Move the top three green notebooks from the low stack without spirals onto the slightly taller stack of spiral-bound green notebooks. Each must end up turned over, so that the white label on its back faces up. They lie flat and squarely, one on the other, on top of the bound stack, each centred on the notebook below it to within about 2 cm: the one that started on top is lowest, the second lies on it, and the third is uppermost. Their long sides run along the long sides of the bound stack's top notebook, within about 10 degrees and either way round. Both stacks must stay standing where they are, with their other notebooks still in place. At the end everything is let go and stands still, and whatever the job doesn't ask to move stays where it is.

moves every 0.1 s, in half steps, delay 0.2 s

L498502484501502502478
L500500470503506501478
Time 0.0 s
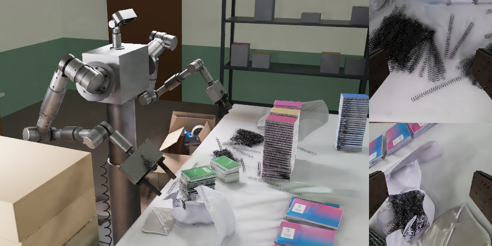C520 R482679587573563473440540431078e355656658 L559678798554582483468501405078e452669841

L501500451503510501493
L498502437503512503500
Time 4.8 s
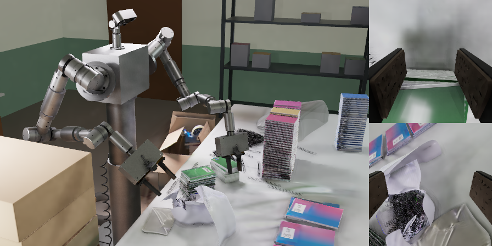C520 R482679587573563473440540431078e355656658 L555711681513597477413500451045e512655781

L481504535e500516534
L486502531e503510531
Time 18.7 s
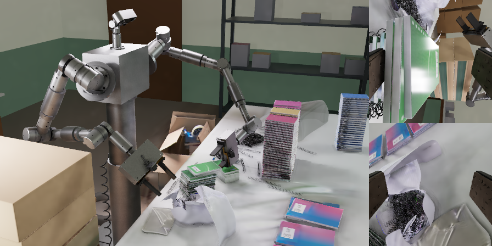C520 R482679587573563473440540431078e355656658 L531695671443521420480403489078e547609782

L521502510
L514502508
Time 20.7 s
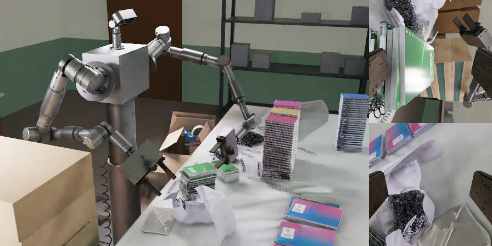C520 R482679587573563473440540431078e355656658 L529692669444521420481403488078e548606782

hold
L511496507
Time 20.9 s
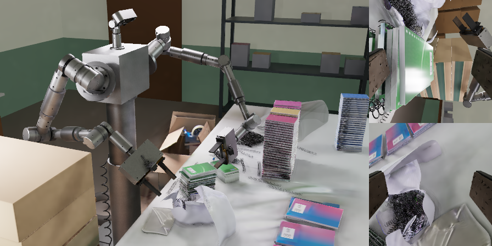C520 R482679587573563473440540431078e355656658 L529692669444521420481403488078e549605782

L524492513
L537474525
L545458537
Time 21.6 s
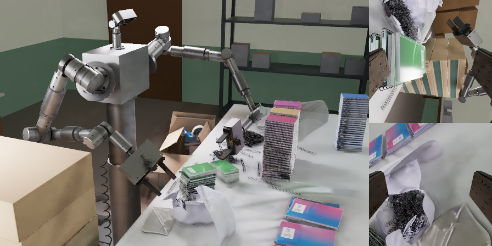C520 R482679587573563473440540431078e355656658 L540678681444521420480403489078e554593792

L509484512
L501496502
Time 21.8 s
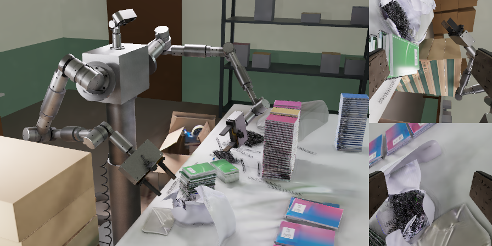C520 R482679587573563473440540431078e355656658 L541675682444521420480403489078e555591794

hold
hold
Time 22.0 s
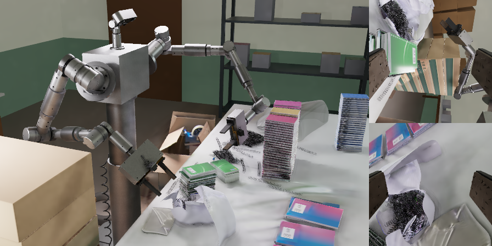C520 R482679587573563473440540431078e355656658 L542674683444521420480403489078e555590795

hold
hold
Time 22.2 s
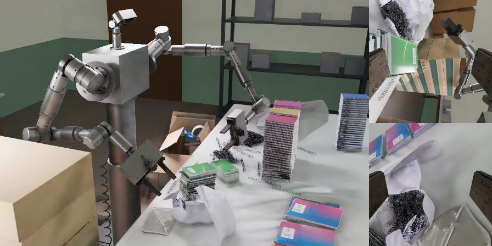C520 R482679587573563473440540431078e355656658 L542674683444521420480403489078e555590795

hold
hold
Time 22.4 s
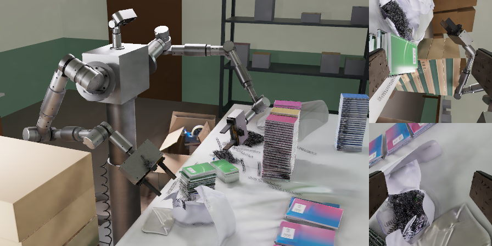C520 R482679587573563473440540431078e355656658 L542674683444521420480403489078e555590795

hold
hold
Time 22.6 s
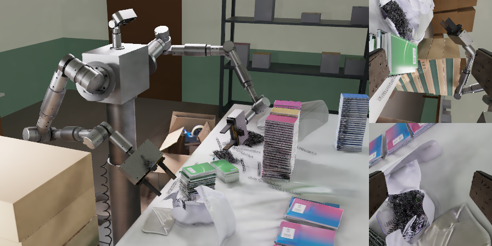C520 R482679587573563473440540431078e355656658 L541674683444521420480403489078e555590795

hold
hold
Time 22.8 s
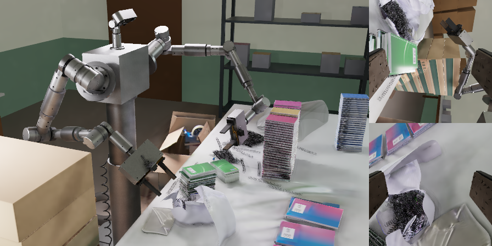C520 R482679587573563473440540431078e355656658 L541674683444521420480403489078e555590795

hold
hold
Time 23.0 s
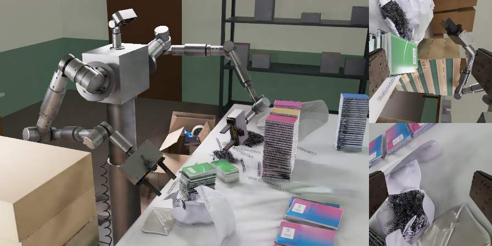C520 R482679587573563473440540431078e355656658 L541674683444521420480403489078e555590795

hold
hold
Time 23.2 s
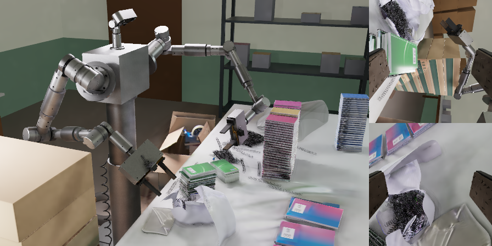C520 R482679587573563473440540431078e355656658 L541674683444521420480403489078e555590795

done
